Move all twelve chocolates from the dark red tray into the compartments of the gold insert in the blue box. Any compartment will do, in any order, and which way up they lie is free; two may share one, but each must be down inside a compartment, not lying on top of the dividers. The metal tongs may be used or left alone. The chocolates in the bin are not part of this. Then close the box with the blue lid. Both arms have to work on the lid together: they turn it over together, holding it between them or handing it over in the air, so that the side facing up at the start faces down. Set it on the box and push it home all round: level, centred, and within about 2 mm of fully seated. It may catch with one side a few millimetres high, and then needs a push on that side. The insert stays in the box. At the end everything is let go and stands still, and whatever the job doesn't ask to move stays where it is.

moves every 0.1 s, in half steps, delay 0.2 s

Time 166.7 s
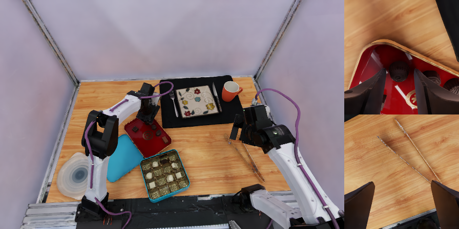C556 R578675340521581555595497468085 L470713385514595529591499458037

L500500500498500500487
L500498500498500500487
L500498500498500500487
L500470500
L500444500
L505400490502492500490
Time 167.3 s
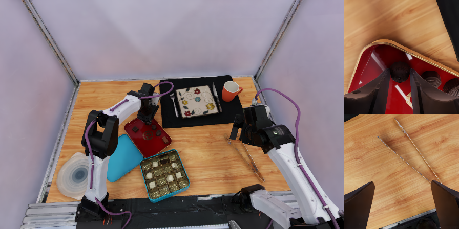C556 R578675340521581555595497468085 L469713385514595528591499458029

L509364481506482498490
L525382427506464500490
L542398380510450501490
L553426339510442501490
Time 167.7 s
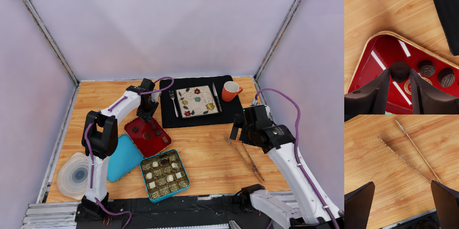C556 R578675340521581555595497468085 L470705384512596526593499462029

L554456321506436500490
L545478327504434502490
L537490334504432502490
L535492336504432504490
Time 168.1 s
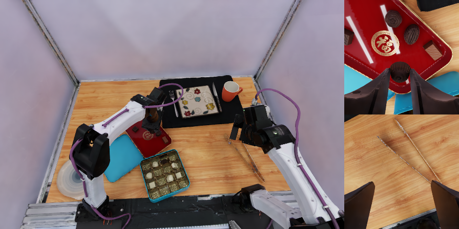C556 R578675340521581555595497468085 L479695359504595530598501482029

L535490336506434502490
L538486340508438503490
L536488342508440501490
L535488358508446501490
